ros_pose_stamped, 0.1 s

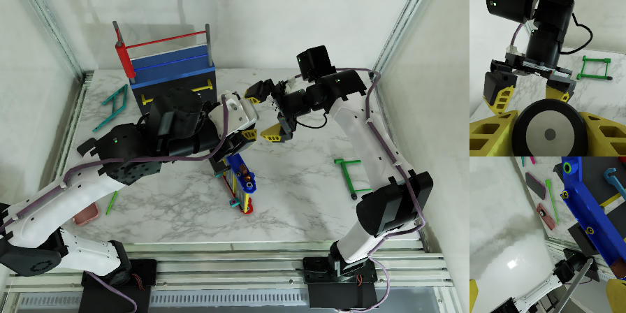R 305 -66 311, 7 82 -57, -36 -51 -78, 93. L 209 -36 423, 51 -77 -37, -86 -43 -28, 40. Camera -170 -5 946, 50 -1 -87, -1 -100 1
right_pose: {position: {x: 0.3045, y: -0.0657, z: 0.3111}, orientation: {x: -0.867, y: 0.178, z: 0.056, w: 0.462}}
right_gripper: {position: 0.0925}
left_pose: {position: {x: 0.2089, y: -0.0364, z: 0.4227}, orientation: {x: 0.660, y: -0.499, z: 0.529, w: 0.187}}
left_gripper: {position: 0.0402}

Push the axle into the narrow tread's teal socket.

right_pose: {position: {x: 0.2918, y: -0.0712, z: 0.2972}, orientation: {x: -0.868, y: -0.009, z: -0.045, w: 0.494}}
right_gripper: {position: 0.0926}
left_pose: {position: {x: 0.2012, y: -0.0461, z: 0.4172}, orientation: {x: 0.775, y: -0.352, z: 0.494, w: 0.180}}
left_gripper: {position: 0.0000}
